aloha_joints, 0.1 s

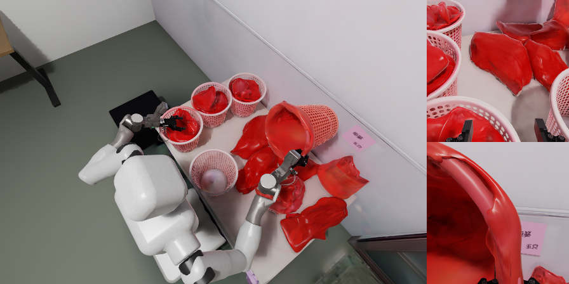R joints 31 19 -32 -92 25 22 -28, 665 -141 684, 100 5 -2, 5 -100 7, 8. L joints 50 24 -48 -117 -31 19 -48, 309 424 526, 84 -32 -44, -33 -94 7, 70. Camera 77 -215 1576, 26 37 -89, 81 -58 0
[0.876, 0.412, -0.843, -2.046, -0.539, 0.338, -0.841, 1.00, 0.533, 0.324, -0.555, -1.606, 0.428, 0.382, -0.490, 0.11]

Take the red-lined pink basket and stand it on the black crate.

[0.703, 0.390, -0.655, -1.977, -0.644, 0.299, -0.707, 1.00, 0.533, 0.324, -0.555, -1.606, 0.428, 0.382, -0.490, 0.00]
